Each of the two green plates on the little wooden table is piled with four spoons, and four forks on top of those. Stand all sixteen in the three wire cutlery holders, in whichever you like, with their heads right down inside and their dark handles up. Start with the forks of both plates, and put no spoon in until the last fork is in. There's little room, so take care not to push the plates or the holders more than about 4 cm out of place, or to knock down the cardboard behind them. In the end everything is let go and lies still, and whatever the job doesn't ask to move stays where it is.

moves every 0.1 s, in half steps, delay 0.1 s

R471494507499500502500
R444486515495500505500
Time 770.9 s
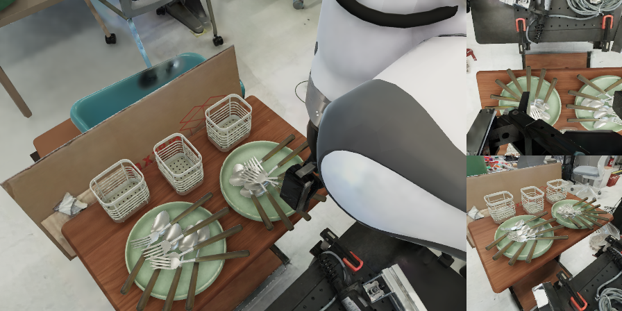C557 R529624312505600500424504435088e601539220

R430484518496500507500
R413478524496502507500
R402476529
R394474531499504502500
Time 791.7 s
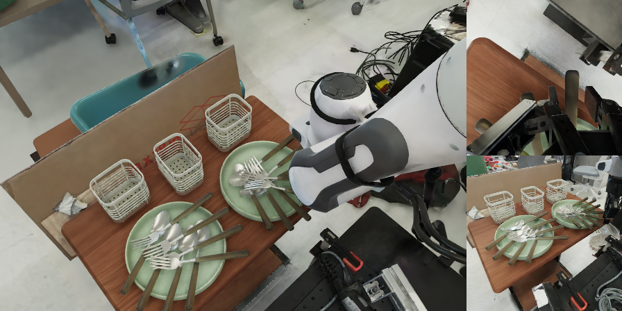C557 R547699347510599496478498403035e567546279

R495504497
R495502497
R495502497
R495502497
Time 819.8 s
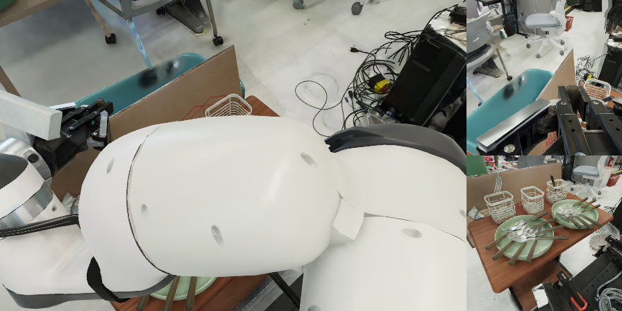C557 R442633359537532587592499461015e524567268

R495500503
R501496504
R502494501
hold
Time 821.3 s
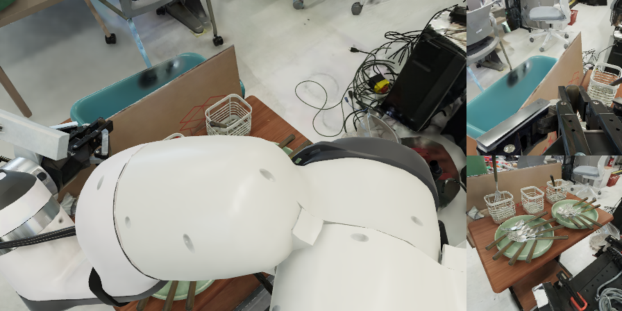C557 R439647359535534587593499462015e520574269

R500552500
R498536500
R497528503
R497524503
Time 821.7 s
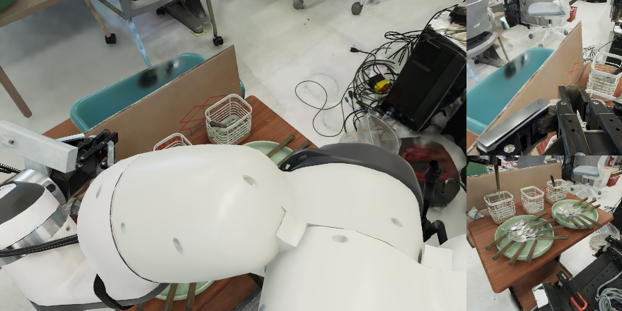C557 R440654358536535587593499462015e519576270

R497524503
R495522503
R498522500
R500522500
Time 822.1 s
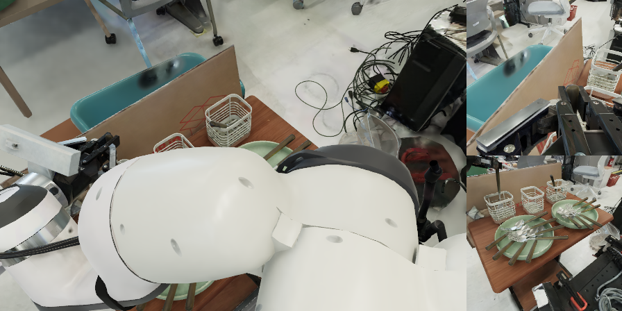C557 R440656358536535586592499462015e519577270

R500520498
R500516500
R500512500
R500508500
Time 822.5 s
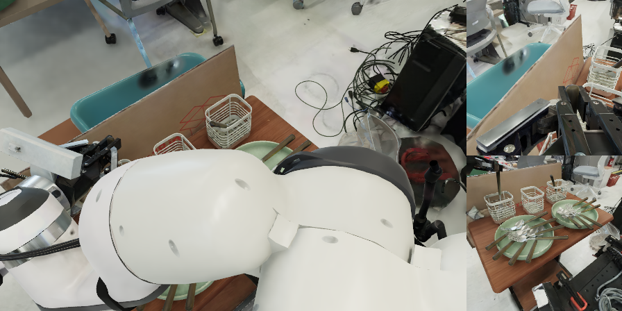C557 R440658358536536586592499462015e518578270

R498508500
R498508500
R498508500
R500506500
R498504500
hold
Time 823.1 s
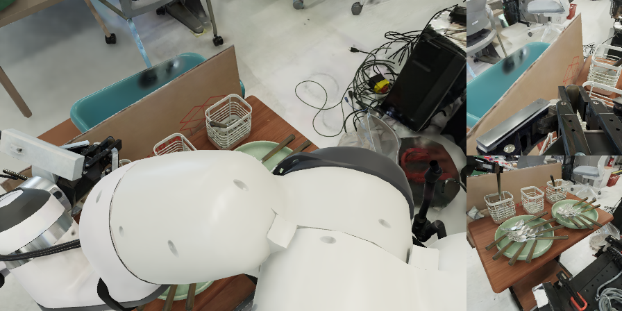C557 R440659358536536586592500462015e518578270

hold
hold
hold
hold
hold
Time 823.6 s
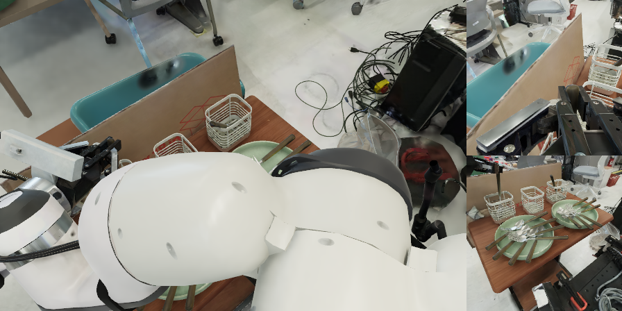C557 R440659358536535586592500462015e518579270

hold
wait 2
R502500500500500498516
R502498500500500498516
R501496498500500498516
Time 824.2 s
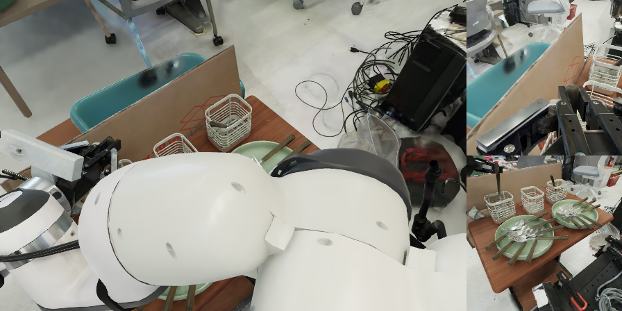C557 R440659358536535586592501462019e518579270

R501494498500500498507
R500468482498502499500
R498442466
R526434455490516502500
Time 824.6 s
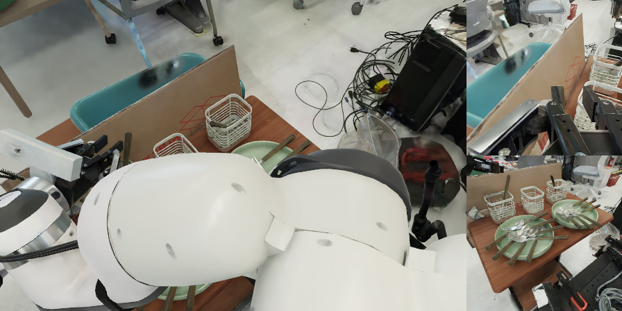C557 R439658357536535587592501462031e518578270

R558432450481528505500
R560448459482526504500
R571462469479530505515
R582478473477536507515
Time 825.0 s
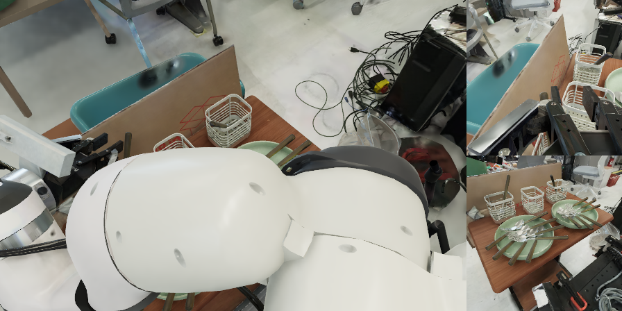C557 R443650352543541580587503451032e520574268

R597490475474544510512
R599490477474548512500
R599490477477550516500
R597490475478552520500
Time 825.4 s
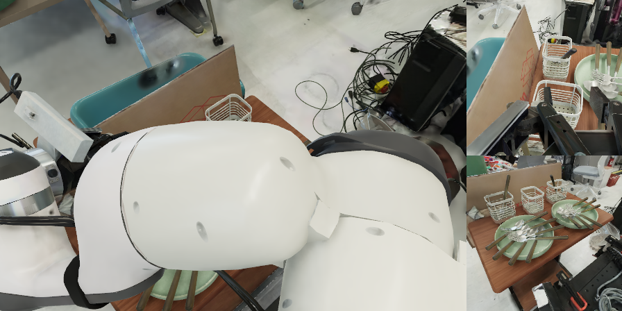C557 R455649350556552565575501434046e523571270

R596492473480552521500
R596492471483552523500
R598494469485552522500
R601496466485552524500
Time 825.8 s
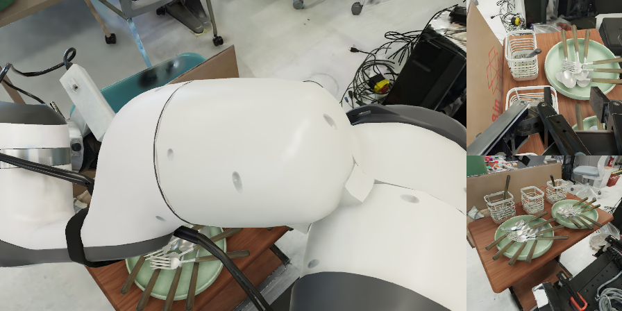C557 R467649349564563543555501417046e527568274

R604498463487550524500
R606498463489550523500
R604502461491550525500
R602506462494550526500
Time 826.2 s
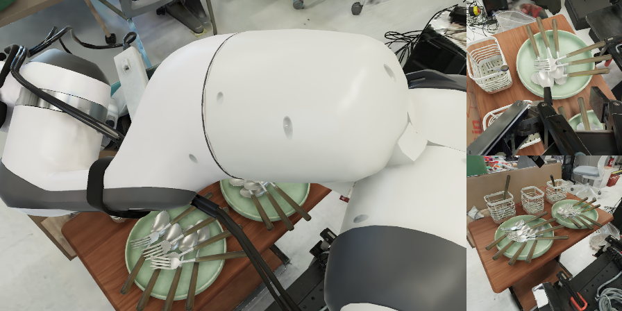C557 R480650348565573521531500405046e534562277

R602510462496550528500
R602512462496550528500
R604514461500550527500
R604516461502550526500
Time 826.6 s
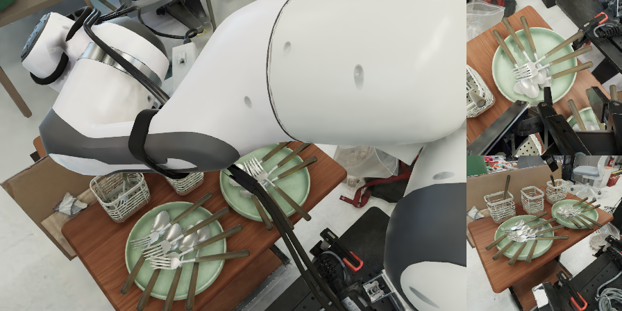C557 R492653346558582503506499400046e544556278

R605518459504550528500
R605520457504550528500
R605522455506552527500
R602522454508552525500
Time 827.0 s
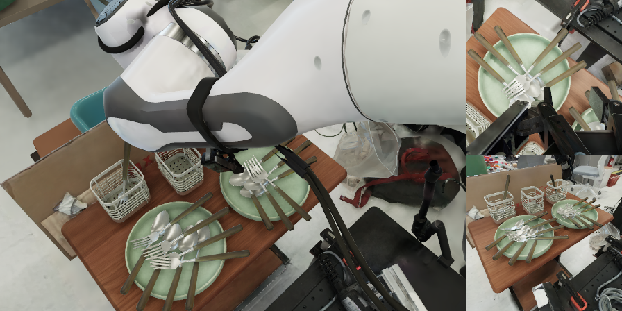C557 R504656345545589491481500402046e554549275

R600524454510552524500
R598526453512552524500
R598528453514552524500
R596530453514550524500
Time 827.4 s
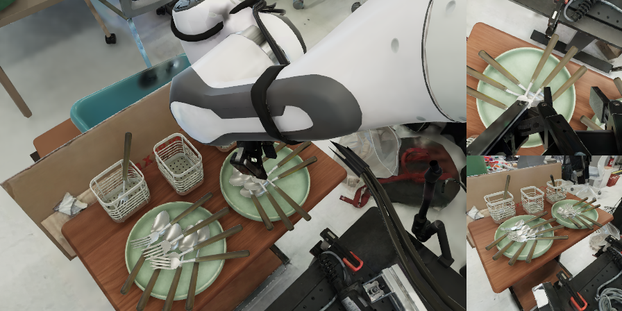C557 R516661344530594485456500410046e563543270

R594534454516550523500
R590538454517552521500
R580548455517550519500
R568552456516546517500
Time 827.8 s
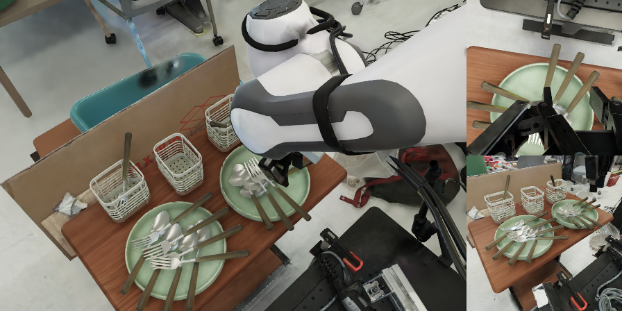C557 R527667343515598487435500424046e571539264

R552544457513536513500
R536540461511526510500
R525534465508518506500
R519530469505514503500
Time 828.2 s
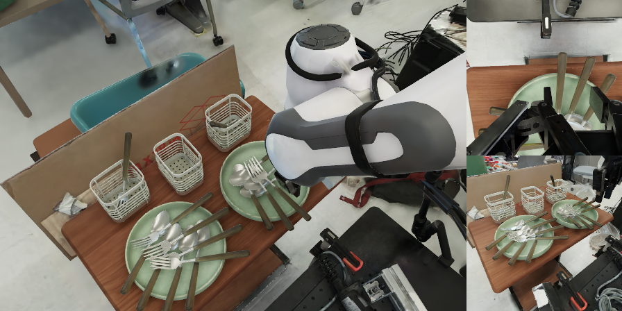C557 R533674341507599492423500436046e574538262

R518526471503510503500
R514524474500508502500
R515524478
R513526478
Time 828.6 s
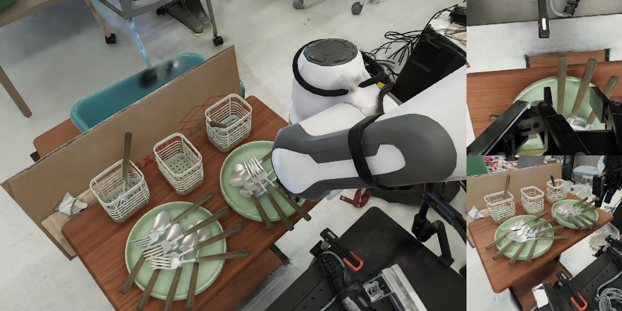C557 R534678340505600494420500439046e574538262

R514524480
R512524481
R512524481
R512520481
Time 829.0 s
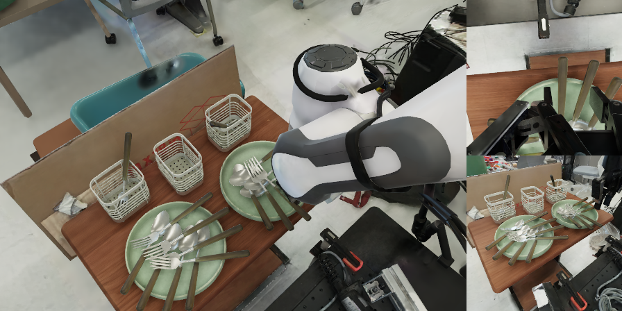C557 R534680339505600494420500440046e573539263

R512516481
R512512481
R512508481
R510506483
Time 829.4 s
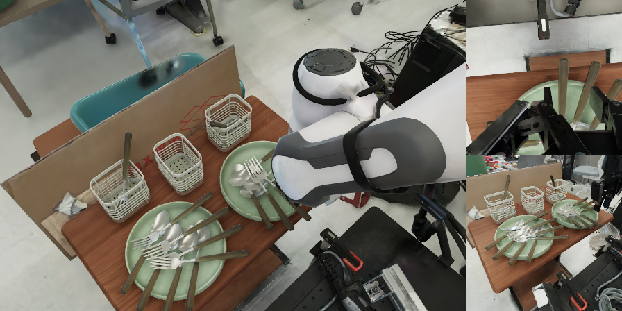C557 R535682339505600493420500440046e573539264

R507502486
R502498489
R499494494
R497492497
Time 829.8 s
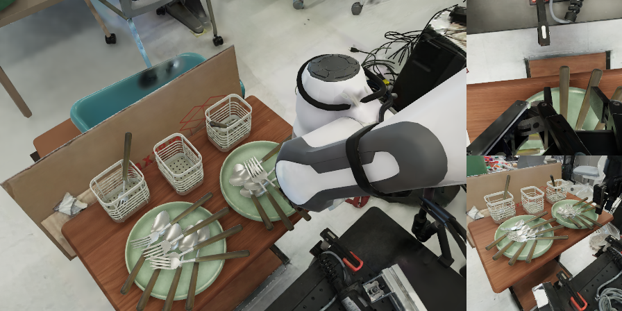C557 R536683337505600493419500441046e573539264

R498492499
R500494498
hold
hold
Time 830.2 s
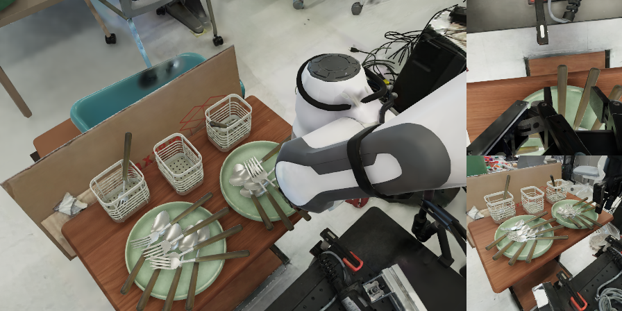C557 R535682337505600493419500441046e573539263

hold
hold
hold
R505528497500498500485
R509550494500498500485
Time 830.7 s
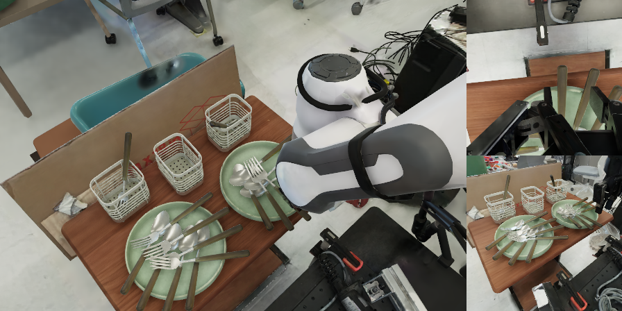C557 R536682337505600493419500441044e573539263

R509562494500498500488
R506568501
R501564506
R500558510
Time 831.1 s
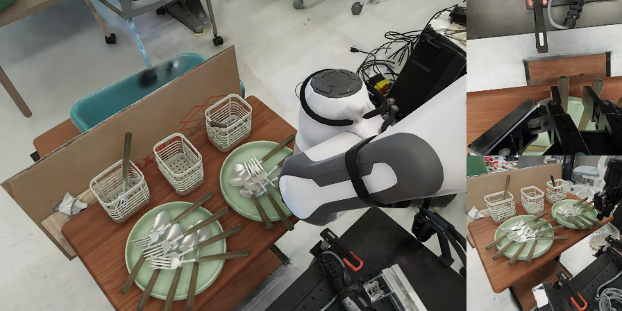C557 R537688335505600493419500441030e572540266

R498548511
R499540513
R499536513
R499532515
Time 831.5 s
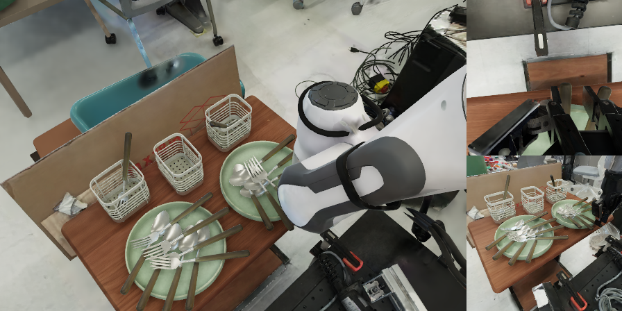C557 R537694334505600493419499441030e570541270

R499530515
R497530513
R497530513
R497526513
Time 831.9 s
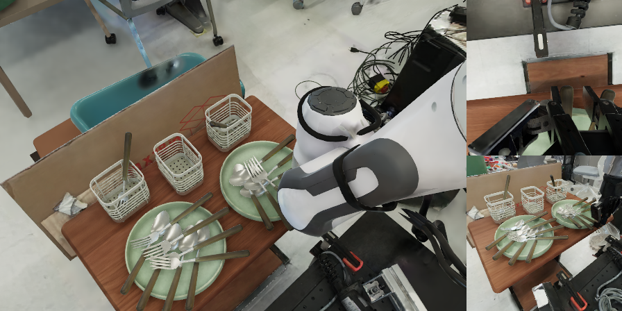C557 R537696334504600493419499441030e569542272

R497520513
R497516515
R495514515
R495514515
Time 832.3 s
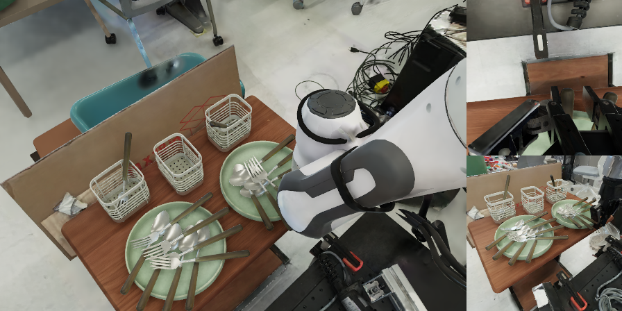C557 R537697334504600493419499441030e568543273

R495514515
R497512513
R498510511
R500506508
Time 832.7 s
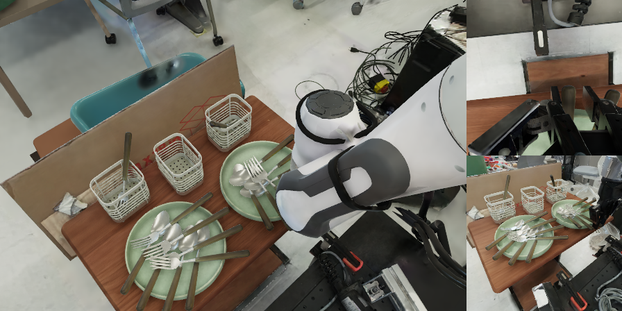C557 R537699335504600493419499441030e568544274

R501502506
hold
R504498501
R504496499
